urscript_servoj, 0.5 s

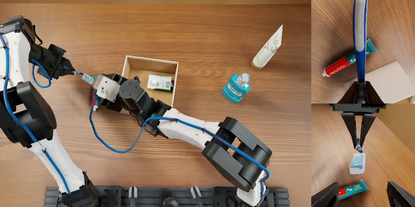R joints 54 115 67 27 -1 -20, 338 208 163, 56 76 -35, 83 -46 33, 52. L joints 20 126 109 -79 24 -38, 402 325 118, 6 -42 -90, 86 -43 26, 9. Camera 31 37 927, 30 0 -95, 1 -100 0
servoj([0.9478, 2.0005, 1.1776, 0.4711, -0.0114, -0.3560]) # right
rq_move(119) # right
servoj([0.3507, 2.1965, 1.8994, -1.3819, 0.4258, -0.6564]) # left
rq_move(231) # left

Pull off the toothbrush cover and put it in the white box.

servoj([0.9429, 2.0018, 1.2111, 0.4801, -0.0176, -0.3545]) # right
rq_move(118) # right
servoj([0.3344, 2.1392, 1.8950, -1.3796, 0.4569, -0.6956]) # left
rq_move(255) # left
